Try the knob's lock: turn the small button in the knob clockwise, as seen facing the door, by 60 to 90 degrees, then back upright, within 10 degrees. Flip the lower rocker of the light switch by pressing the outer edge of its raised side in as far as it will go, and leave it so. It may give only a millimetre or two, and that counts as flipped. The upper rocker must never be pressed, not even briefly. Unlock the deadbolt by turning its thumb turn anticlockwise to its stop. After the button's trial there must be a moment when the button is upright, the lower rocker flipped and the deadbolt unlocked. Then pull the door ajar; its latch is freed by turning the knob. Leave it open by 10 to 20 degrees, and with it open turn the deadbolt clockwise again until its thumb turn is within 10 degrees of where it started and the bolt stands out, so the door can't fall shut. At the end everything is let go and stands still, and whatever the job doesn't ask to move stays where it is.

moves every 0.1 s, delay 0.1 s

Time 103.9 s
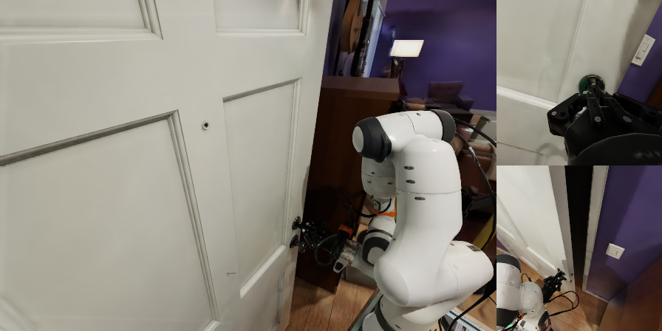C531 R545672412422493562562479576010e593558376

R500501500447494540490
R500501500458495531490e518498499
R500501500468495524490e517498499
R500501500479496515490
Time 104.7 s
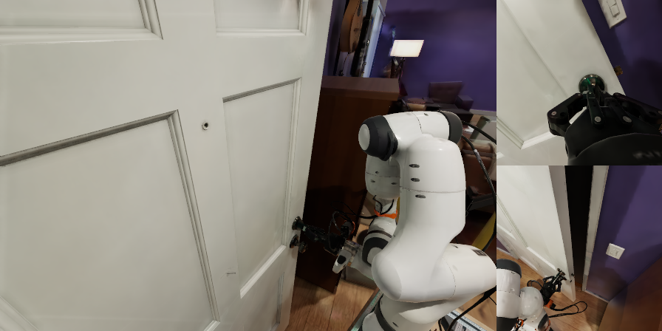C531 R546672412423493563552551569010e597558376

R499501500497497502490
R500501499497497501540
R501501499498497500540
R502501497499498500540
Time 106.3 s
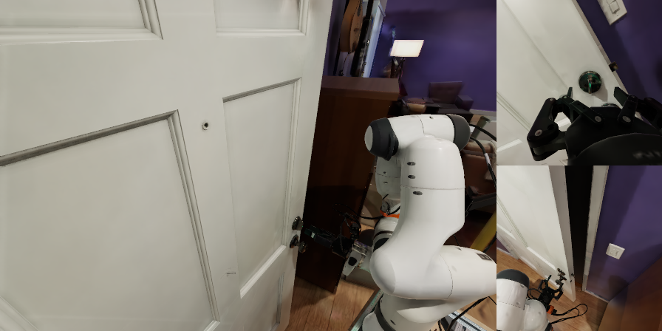C531 R551673408418491556543556571087e604561380

R507503499504502501500
R504502499504502501500
R502501499504502501500
R501501499504502501500
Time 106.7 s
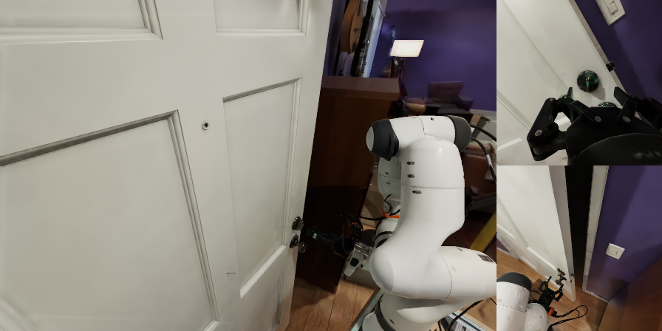C531 R553674408418491556542555572087e606562381

R501501499504502501500
R501502498503502501500
R501502499
R501502499
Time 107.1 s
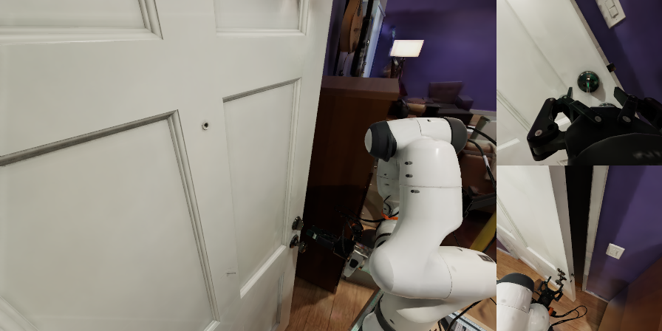C531 R553674408419488557543554573087e606564382

hold
hold
R500498501
R500498501
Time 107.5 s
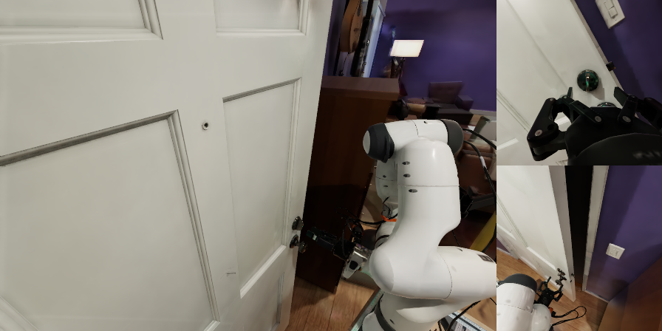C531 R553675407419488557543553573087e606566384

hold
R500498500
R499498500
R499498500
R499498500
R499498500
R499498500
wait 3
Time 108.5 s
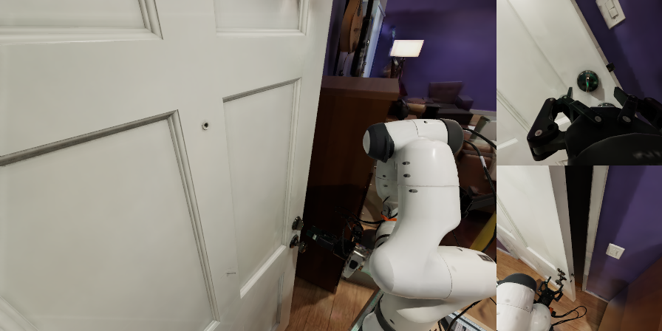C531 R553674408419487557543553573087e606566384

hold
hold
hold
hold
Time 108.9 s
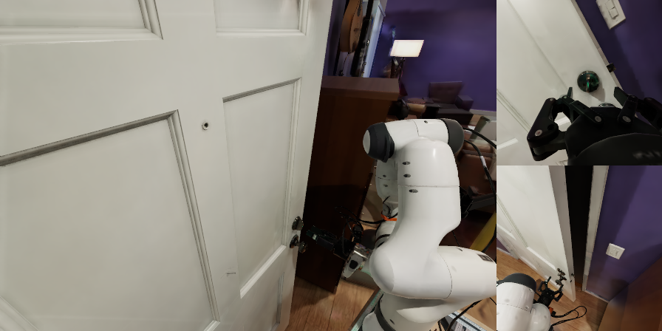C531 R553674408419487557543553573087e606565384

done
